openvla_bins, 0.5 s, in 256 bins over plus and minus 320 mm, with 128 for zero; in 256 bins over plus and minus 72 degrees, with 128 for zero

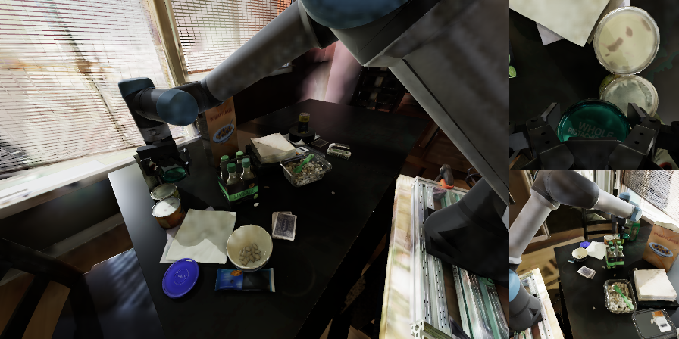R -277 28 576, 4 81 59, -92 27 -30, 76. Camera 463, -4 -80 -59

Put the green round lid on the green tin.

124 131 124 128 116 119 180
